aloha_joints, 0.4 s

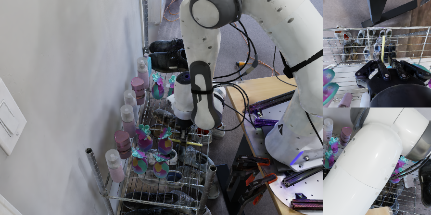R joints -35 52 -2 -141 -17 192 -4, 303 -200 -172, -2 4 -100, 27 96 3, 29. Camera 448 477 856, -5 -64 -77, -100 8 -1
[-0.618, 0.914, -0.038, -2.463, -0.302, 3.344, -0.062, 0.33]

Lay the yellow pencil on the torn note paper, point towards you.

[-0.578, 0.979, -0.057, -2.411, -0.269, 3.385, -0.037, 0.34]
